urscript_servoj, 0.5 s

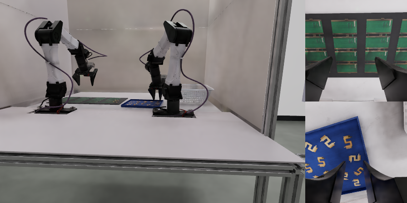R joints 29 77 43 -41 19 47, 225 -213 42, 38 -15 -91, -35 -94 1, 37. L joints -3 83 63 -38 -1 -1, 334 289 118, 52 -1 -86, -2 -100 0, 94. Camera -890 -273 226, 98 8 -18, 8 -100 0
servoj([0.5065, 1.3367, 0.7559, -0.7109, 0.3285, 0.8283]) # right
rq_move(157) # right
servoj([-0.0566, 1.4457, 1.0913, -0.6686, -0.0185, -0.0259]) # left
rq_move(2) # left

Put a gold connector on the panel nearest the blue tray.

servoj([0.5077, 1.3555, 0.7311, -0.6726, 0.3294, 0.8292]) # right
rq_move(158) # right
rq_move(0) # left
